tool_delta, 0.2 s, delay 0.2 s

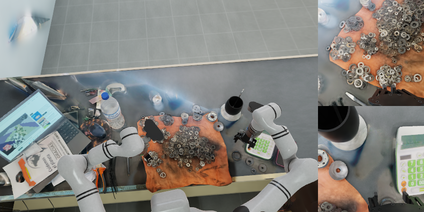R 374 1075 370, 1 100 0, 89 -1 -47, 60. L -83 1040 308, 7 99 14, 60 7 -80, 15. Camera 1128, -2 88 47, 100 2 0

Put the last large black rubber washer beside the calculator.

R522436501500500487502 L500500500500500500501
